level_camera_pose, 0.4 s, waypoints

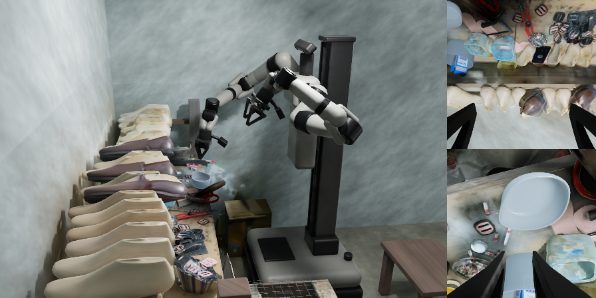R -104 711 1859, -18 98 3, -14 1 -99, 25. L 91 452 1574, -57 82 -2, 7 2 -100, 89. Camera 859, 0 34 94, 100 0 0
R474678715482598503486501401025 L523613644443582498507502400089

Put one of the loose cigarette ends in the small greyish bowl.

R471704733482598494486491401026
